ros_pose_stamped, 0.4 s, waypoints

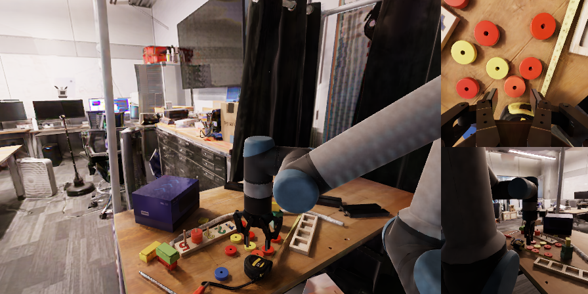R 383 33 51, 0 0 -100, -89 -46 0, 45. Camera 48 473 471, 71 -66 -24, -68 -73 -3
pose: {position: {x: 0.3830, y: 0.0335, z: 0.0511}, orientation: {x: 0.856, y: -0.517, z: 0.000, w: 0.001}}
gripper: {position: 0.0448}

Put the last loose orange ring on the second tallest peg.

pose: {position: {x: 0.3820, y: 0.0334, z: 0.0205}, orientation: {x: 0.856, y: -0.517, z: -0.001, w: 0.001}}
